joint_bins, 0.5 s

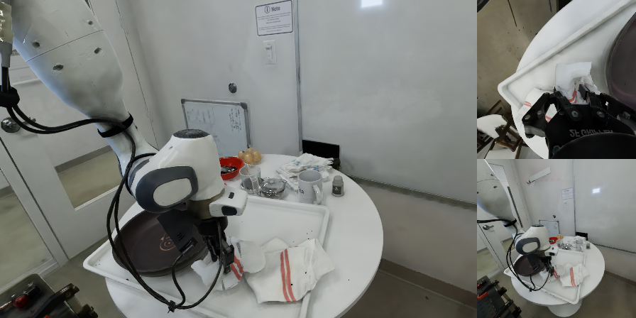R joints -11 30 -6 -137 6 166 0, 454 -151 76, -3 -2 -100, 37 93 -3, 51. Camera 133 -518 589, 70 56 -44, 57 -81 -14

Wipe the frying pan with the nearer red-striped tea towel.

124 132 131 130 129 130 127 255
